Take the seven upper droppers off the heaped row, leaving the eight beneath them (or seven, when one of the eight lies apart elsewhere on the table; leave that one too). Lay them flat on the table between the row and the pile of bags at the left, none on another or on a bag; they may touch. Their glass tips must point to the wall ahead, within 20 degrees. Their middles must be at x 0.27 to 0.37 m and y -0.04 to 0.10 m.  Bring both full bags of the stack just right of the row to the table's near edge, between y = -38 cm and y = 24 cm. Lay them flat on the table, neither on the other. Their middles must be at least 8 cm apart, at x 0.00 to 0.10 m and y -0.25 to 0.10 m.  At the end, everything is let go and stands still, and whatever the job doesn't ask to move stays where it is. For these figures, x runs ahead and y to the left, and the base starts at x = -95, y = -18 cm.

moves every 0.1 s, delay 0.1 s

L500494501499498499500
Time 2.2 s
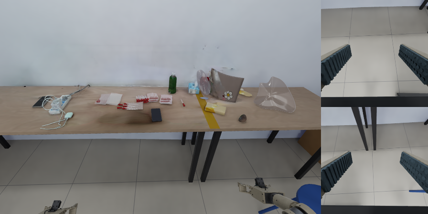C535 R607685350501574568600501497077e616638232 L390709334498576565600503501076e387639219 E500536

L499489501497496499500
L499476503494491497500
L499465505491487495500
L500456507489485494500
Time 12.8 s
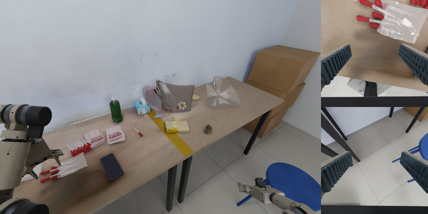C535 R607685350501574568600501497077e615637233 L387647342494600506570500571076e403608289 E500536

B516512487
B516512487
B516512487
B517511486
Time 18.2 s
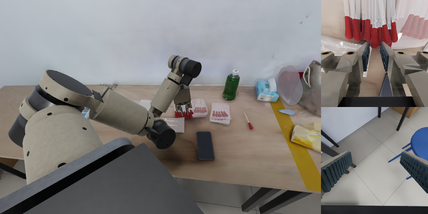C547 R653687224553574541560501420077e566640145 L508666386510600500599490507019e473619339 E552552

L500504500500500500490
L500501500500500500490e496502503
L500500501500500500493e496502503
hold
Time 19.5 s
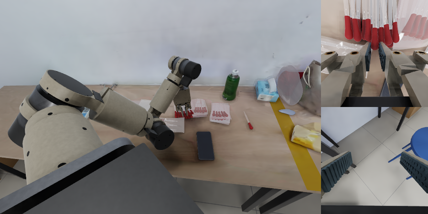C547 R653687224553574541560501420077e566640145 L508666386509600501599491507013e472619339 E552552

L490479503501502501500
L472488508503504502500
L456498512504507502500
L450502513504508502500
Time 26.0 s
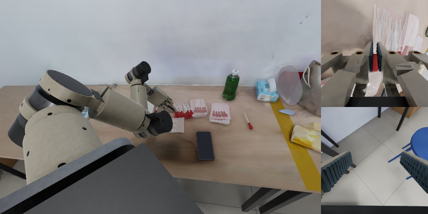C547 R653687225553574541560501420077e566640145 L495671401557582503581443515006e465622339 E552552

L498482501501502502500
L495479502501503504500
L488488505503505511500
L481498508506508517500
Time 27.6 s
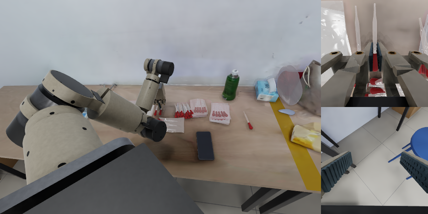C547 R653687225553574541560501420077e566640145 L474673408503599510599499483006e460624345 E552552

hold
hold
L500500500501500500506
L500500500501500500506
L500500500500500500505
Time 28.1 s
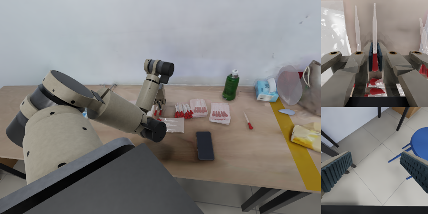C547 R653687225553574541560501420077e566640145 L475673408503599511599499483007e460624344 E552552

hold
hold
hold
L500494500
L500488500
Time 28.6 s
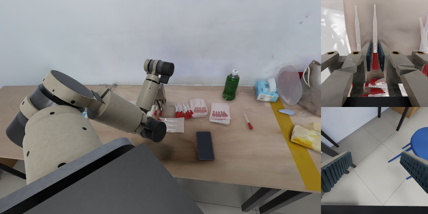C547 R653687225553574541560501420077e566640145 L474673407502599511599499483011e460624345 E552552

L504480499
L508474497500499500500
L520482491498493500500
L531493486496488500500
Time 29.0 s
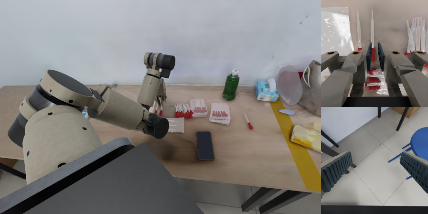C547 R653687225553574541560501420077e566640145 L477664406502600510599500487011e464620346 E552552

L536499482495488500500
L537501481495488500500
L533501484496489500500
L528501487497491500500
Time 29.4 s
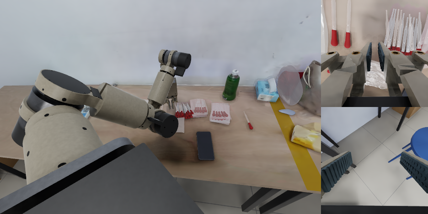C547 R653687224553574541560501420077e566640145 L492664398500600503600500506011e474614343 E552552

L518500491498494499500
L511500495499497499500
L505500498
hold
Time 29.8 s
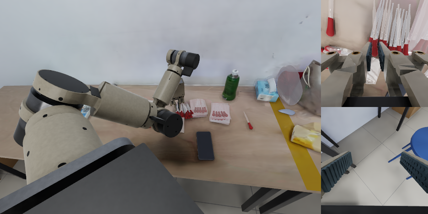C547 R653687224553574541560501420077e566640145 L499664395501600500599499514011e478612341 E552552

hold
hold
L499504504
L498508509
L498510511
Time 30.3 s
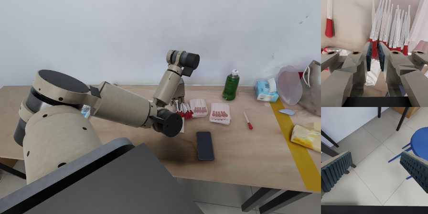C547 R653687224553574541560501420077e566640145 L499666396501600500599499514011e478612342 E552552

L498511512
L498509507
L498507503
L499507501
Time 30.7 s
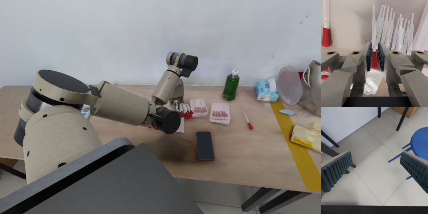C547 R653687224553574541560501420077e566640145 L498670400501600501599499514011e476612344 E552552

L500507500
L500504500500499500495
L500501500500499500495
L500500500
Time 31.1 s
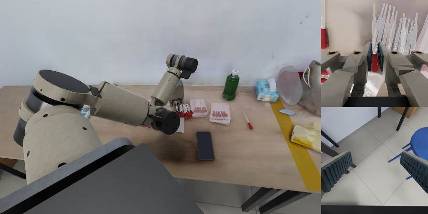C547 R653687224553574541560501420077e566640145 L498672400501600501599499515008e475613344 E552552

hold
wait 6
L500493500
L500486500
L496482502501503500500
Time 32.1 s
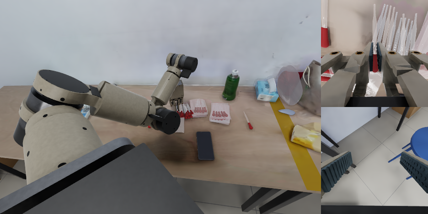C547 R653687224553574541560501420077e566640145 L498670400501600500599499515006e475612344 E552552

L491480504502506500500
L478490509505512500500
L467500514508519500500
L469506512507518500500
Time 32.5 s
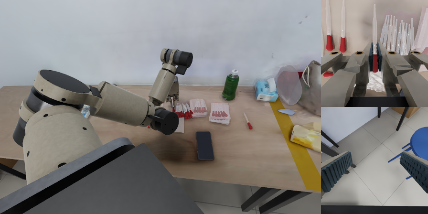C547 R653687224553574541560501420077e566640145 L491664403501600506600499500006e473614345 E552552

L474508509506514500500
L485514505503507501500
L495521502
L499517500
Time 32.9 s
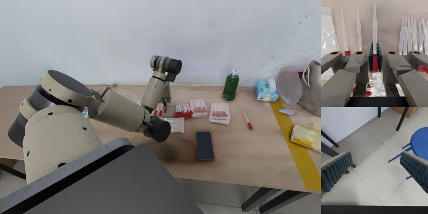C547 R653687224553574541560501420077e566640145 L482668406502599512599500483006e465621344 E552552

L499511499
L500505500
hold
hold
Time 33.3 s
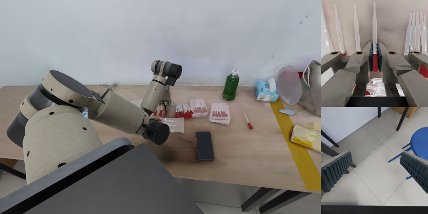C547 R653687224553574541560501420077e566640145 L482674406502599512599500483006e464623342 E552552

hold
L500500500500500499506
L500500500500500499506
L500500500500500500505
hold
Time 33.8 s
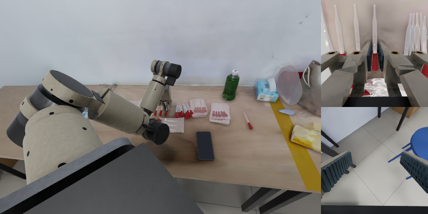C547 R653687224553574541560501420077e566640145 L482674406503599512599499483010e464623342 E552552

hold
hold
L500492500
L500484500
L507477498500499500500
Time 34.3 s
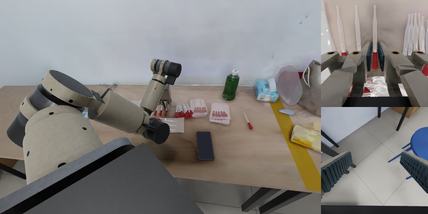C547 R653687224553574541560501420077e566640145 L482671406503599512599499484011e465622343 E552552

L513472495499498500500
L528484490496494500500
L540497485494490500500
L539501483494491500500
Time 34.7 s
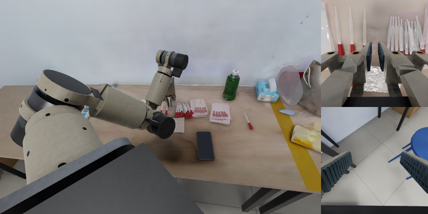C547 R653687224553574541560501420077e566640145 L491664403501600508600499491011e471616344 E552552

L536502485494492500500
L524501490496494500500
L514500494498497500500
L507500497
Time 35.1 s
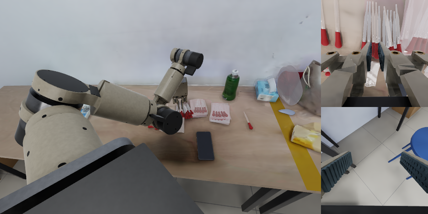C547 R653687224553574541560501420077e566640145 L503665397501600501600499501011e478610343 E552552

L502500499
hold
hold
L499504505
L499508509
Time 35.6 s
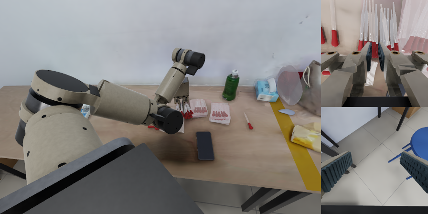C547 R653687224553574541560501420077e566640145 L505665397501600500600499502011e479609344 E552552

L498510510
L498511511
L499509507
L499508503
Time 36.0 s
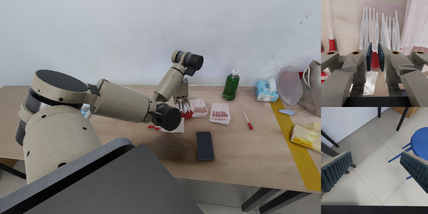C547 R653687224553574541560501420077e566640145 L504669401501600500600499502011e477609346 E552552

L499507501
L500506500
L500503499500499500495
L500501500500499500495
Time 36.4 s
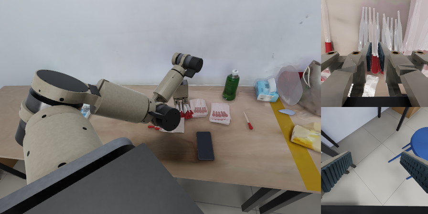C547 R653687224553574541560501420077e566640145 L504672402501600500600499502010e476610347 E552552

hold
hold
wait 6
L500492500
L500484500
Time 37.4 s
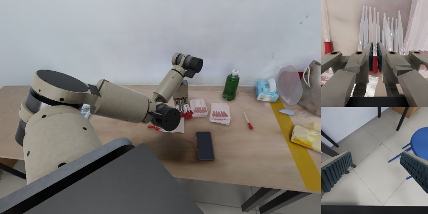C547 R653687224553574541560501420077e566640145 L504672402501600500600499503006e476610347 E552552

L492482503502504500500
L484482505504507500500
L471494508507512500500
L461505511510516499500
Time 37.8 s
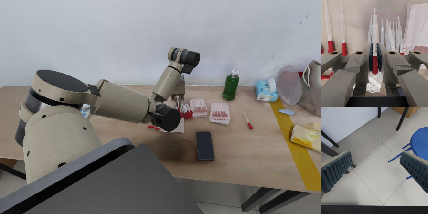C547 R653687224553574541560501420077e566640145 L499665403501600505600499494006e475611346 E552552

L474516506506509500500
L490523501
L497518500
L498512500
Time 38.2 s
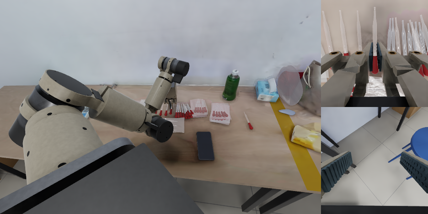C547 R653687224553574541560501420077e566640145 L490671406502599512599500483006e468620343 E552552

L499505500
hold
hold
hold
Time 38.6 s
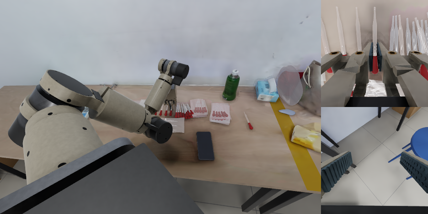C547 R653687224553574541560501420077e566640145 L490674406502599511599500483006e467621342 E552552

L500500500500500500506
L500500500500500500506
L500500500500500500505
hold
hold
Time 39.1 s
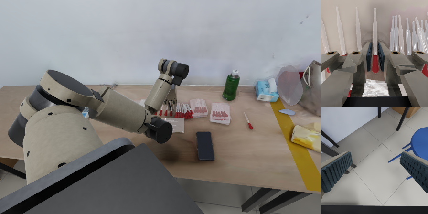C547 R653687224553574541560501420077e566640145 L490674406502599511599500483011e467621342 E552552

hold
L500494500
L500488500
L504479499
L508473498
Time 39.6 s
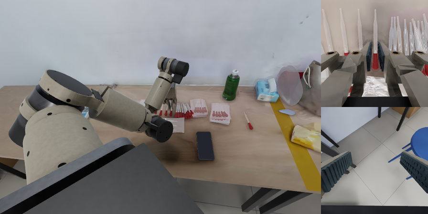C547 R653687224553574541560501420077e566640145 L490670405502599511599500484011e469619343 E552552

L520481492498492503500
L531491487495485506500
L537496485494484507500
L538498484495484508500
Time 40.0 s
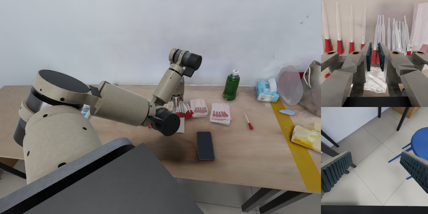C547 R653687224553574541560501420077e566640145 L500664401494600506600506499011e477610345 E552552

L533498486496487506500
L528498488496489505500
L518498492497493503500e505477515
L510498496498496502500e500487513
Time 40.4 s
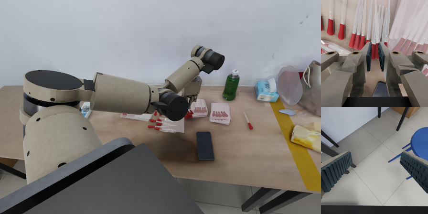C547 R653687224553574541560501420077e566640145 L513664395485599497597515518011e485596349 E552552

L504500499
hold
hold
hold
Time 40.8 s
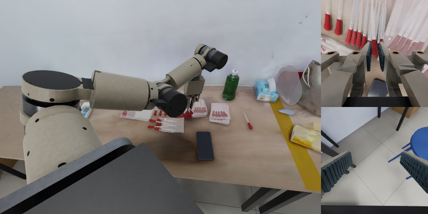C547 R653687224553574541560501420077e566640145 L514663394484599495596517520011e485593352 E552552

L498504504
L495508508500498500500
L493510510500497500500
L493511511500497500500
L495510506
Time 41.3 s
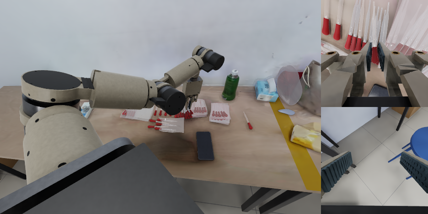C547 R653687224553574541560501420077e566640145 L512667398484599495596517523011e483593354 E552552

L497507502e493508504
L498507500e493509503
L498507501
L500503500500500500495
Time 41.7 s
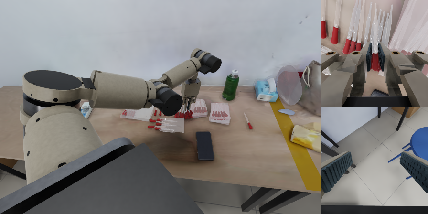C547 R653687224553574541560501420077e566640145 L511671399484599495596517524011e481594356 E552552

L499500500500500500495
hold
hold
hold
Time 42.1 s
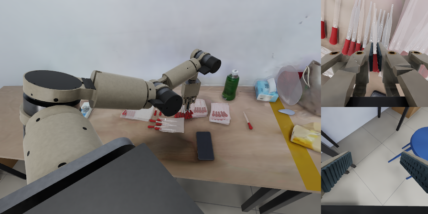C547 R653687224553574541560501420077e566640145 L511671399484599495596517524006e481595356 E552552

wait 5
L500494500
L500488500
L496482502501502499500
L491479505502503499500
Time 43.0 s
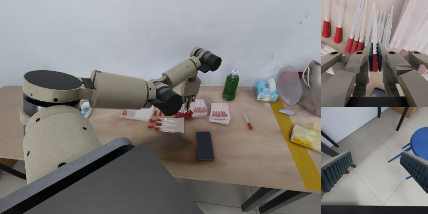C547 R653687224553574541560501420077e566640145 L511667399484599495596517523006e480596356 E552552

L475490512503507497500
L461499519504512495500
L454503520505513494500e462542503
L452503521505513494500e458537505
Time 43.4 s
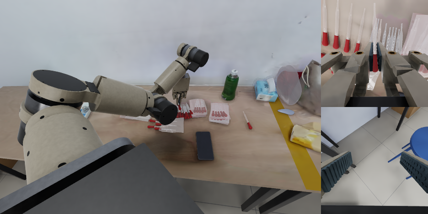C547 R653687224553574541560501420077e566640145 L498663405489599502599510510006e473606355 E552552

L451503522505513495500
L453502521505513495500
L461505517505511495500
L469507514504508496500
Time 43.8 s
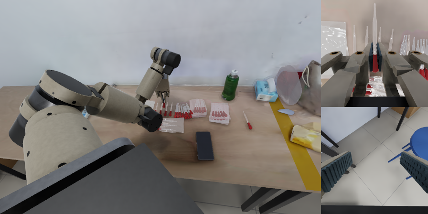C547 R653687224553574541560501420077e566640145 L479665414499599511599502490006e457619357 E552552

L483514507502504498500
L495520502
L499516500
L500510499
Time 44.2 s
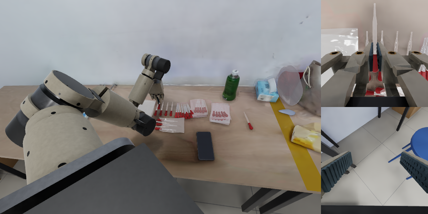C547 R653687224553574541560501420077e566640145 L472671417503599513599499485006e449623356 E552552

L500505500
hold
hold
hold
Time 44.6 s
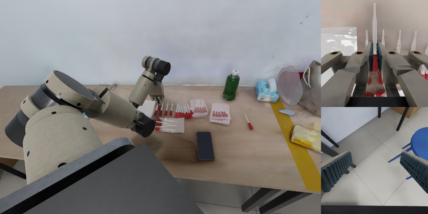C547 R653687224553574541560501420077e566640145 L472673417503599513599499485006e449624355 E552552

hold
L501500500500500500506
L500500500500500500506
L500500500500500500505
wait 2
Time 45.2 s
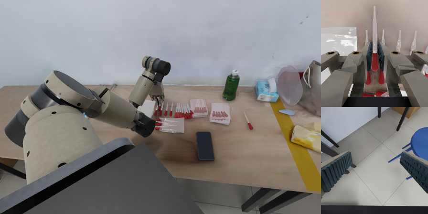C547 R653687224553574541560501420077e566640145 L472673417503599513599499484011e449624355 E552552

hold
L500493500
L500487500
L506480498
L511475496500499500500
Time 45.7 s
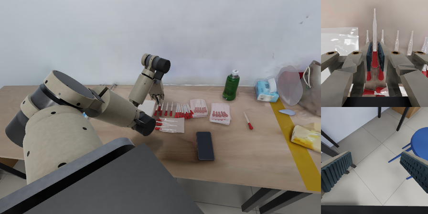C547 R653687224553574541560501420077e566640145 L473669417502599513599500485011e450623356 E552552

L523484491498495498500
L534494487497492497500
L538499484497492498500
L541501483497492498500
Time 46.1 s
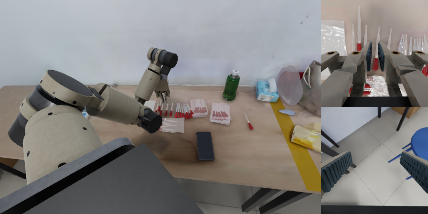C547 R653687224553574541560501420077e566640145 L484664412504599510600497494011e459619355 E552552

L541501482496492497500
L540501482496492497500
L540501483497492498500
L541501483497492498500
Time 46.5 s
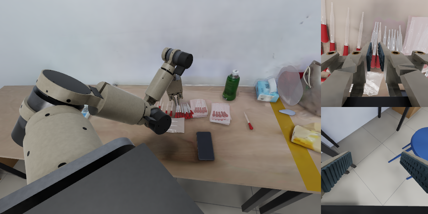C547 R653687224553574541560501420077e566640145 L501664404506600505600493507011e469615351 E552552

L535500485497493498500
L528500487498494498500
L520500491499496499500
L512500494499498499500
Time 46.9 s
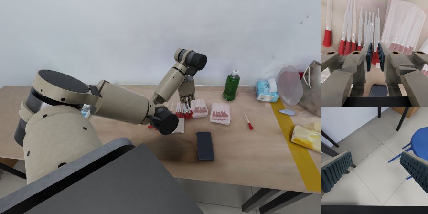C547 R652687224553574541560501420077e566640145 L515665398508600502598491518011e476611347 E552552

L506499498
hold
hold
hold
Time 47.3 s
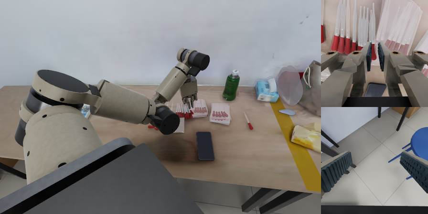C547 R652687224553574541560501420077e566640145 L517665397509600502598491519011e477610347 E552552

L499504504
L497508509
L496510511
L497511512500501500500
L498510508
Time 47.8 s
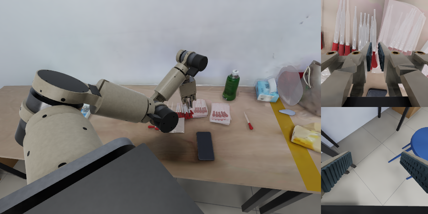C547 R652687224553574541560501420077e566640145 L516669401509600502598490519011e475610349 E552552

L499507503
L500506500
L501506500
L500504500500501500495
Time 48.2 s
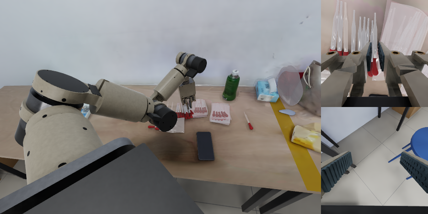C547 R652687224553574541560501420077e566640145 L516672403509600502598490519011e474610350 E552552

L500501500500500500495
hold
hold
hold
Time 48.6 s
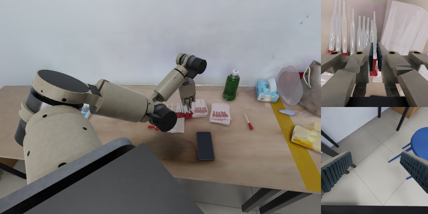C547 R652687224553574541560501420077e566640145 L516673402509600502598491518006e474610350 E552552

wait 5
L500492500
L500486500
L494482503501502501500
L488480506501504501500
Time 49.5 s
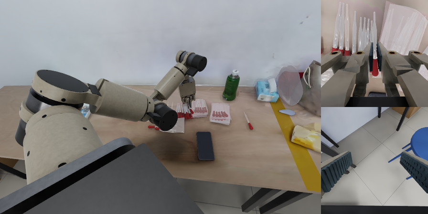C547 R652687224553574541560501420077e566640145 L515669403509600502598491518006e474610351 E552552

L471489514503508502500
L455499520505512503500
L450503522505513504500
L449503522505513504500
